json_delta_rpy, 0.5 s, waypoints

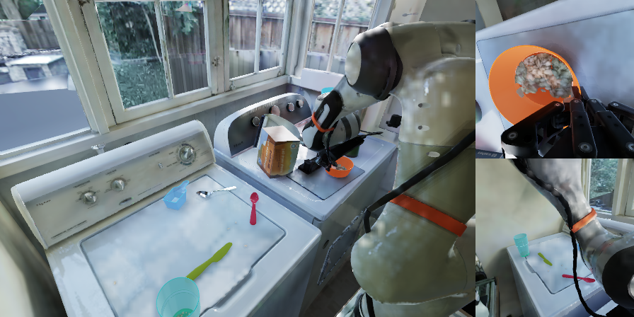R 430 -419 46, -5 -28 -96, 17 94 -29, 4. Camera 1 393 652, 66 -50 -56, -61 -80 0

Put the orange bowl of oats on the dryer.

{"arm": {"position": {"x": -1.9, "y": -0.4, "z": -5.6}, "rotation": {"roll": 0.1, "pitch": 0.1, "yaw": 0.2}, "grip": 0.44}}
